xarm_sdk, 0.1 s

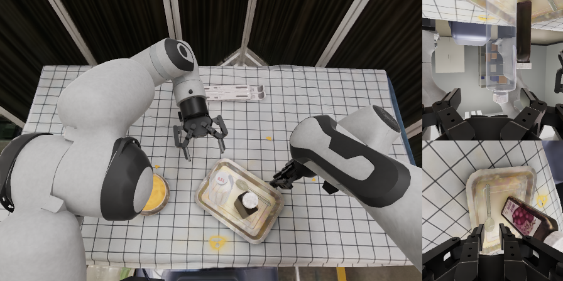R 407 -164 133, -19 40 -90, -80 46 37, 22. L 440 46 195, -92 -34 -17, 35 -94 0, 85. Camera 216 21 858, 37 2 -93, 9 -100 1
right.set_servo_cartesian([407.3, -164.4, 132.7, 157.3, 13.7, -125.5])
right.set_gripper_position(222)
left.set_servo_cartesian([439.8, 46.3, 195.4, -178.8, 80.2, 21.6])
left.set_gripper_position(847)

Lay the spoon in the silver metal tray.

right.set_servo_cartesian([405.7, -165.8, 134.6, 157.4, 13.5, -125.4])
left.set_servo_cartesian([439.8, 46.4, 195.5, -178.7, 80.2, 21.7])
left.set_gripper_position(845)
